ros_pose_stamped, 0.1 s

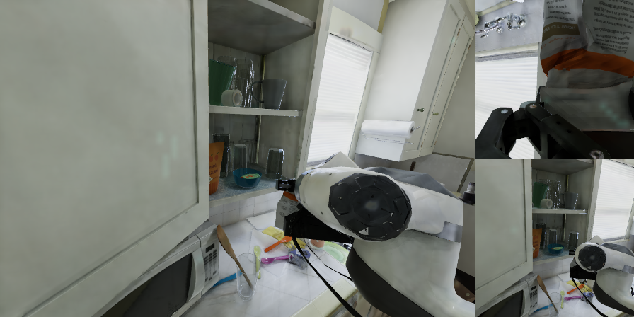R 474 19 440, 51 -79 -34, 84 55 -3, 80. Camera 299 494 646, 65 -71 -27, -73 -68 5
pose: {position: {x: 0.4742, y: 0.0186, z: 0.4400}, orientation: {x: 0.382, y: 0.726, z: -0.282, w: 0.498}}
gripper: {position: 0.0798}

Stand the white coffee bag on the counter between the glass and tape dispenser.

pose: {position: {x: 0.4620, y: 0.0003, z: 0.3976}, orientation: {x: 0.411, y: 0.706, z: -0.309, w: 0.487}}
gripper: {position: 0.0399}
